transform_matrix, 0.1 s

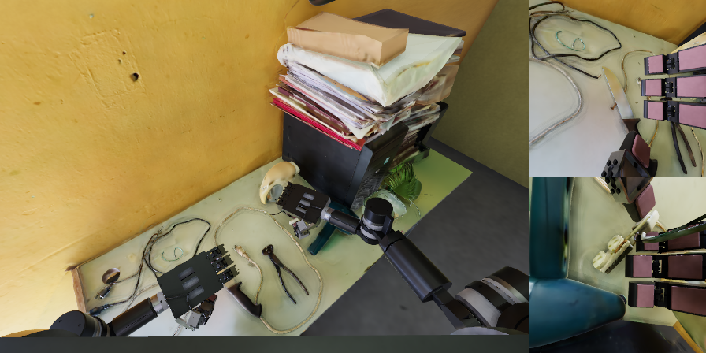R 639 -112 60, -19 70 -69, 98 9 -17, 9, tips -19 93 160, -33 113 143, -40 119 107, -37 138 82. L 372 144 118, -19 -74 -64, -98 21 5, 41, tips -23 -99 157, -31 -138 155, -38 -159 131, -36 -179 105. Base. Camera 110 -1 902, 67 0 -74, 0 -100 0
right matrix: 0.056 0.981 -0.186 0.639 0.704 0.093 0.704 -0.112 0.708 -0.171 -0.685 0.060; gripper: 0.009; thumb: -0.019 0.093 0.160; index: -0.033 0.113 0.143; middle: -0.040 0.119 0.107; ring: -0.037 0.138 0.082
left matrix: -0.095 -0.977 -0.192 0.372 -0.636 0.208 -0.744 0.144 0.766 0.051 -0.641 0.118; gripper: 0.041; thumb: -0.023 -0.099 0.157; index: -0.031 -0.138 0.155; middle: -0.038 -0.159 0.131; ring: -0.036 -0.179 0.105
base: 0.000 0.000 0.000

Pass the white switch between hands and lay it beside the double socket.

right matrix: 0.053 0.982 -0.183 0.639 0.707 0.092 0.701 -0.114 0.705 -0.167 -0.690 0.053; gripper: 0.008; middle: -0.040 0.118 0.106
left matrix: -0.096 -0.977 -0.192 0.372 -0.636 0.209 -0.743 0.145 0.766 0.050 -0.641 0.118; gripper: 0.040; thumb: -0.023 -0.098 0.157
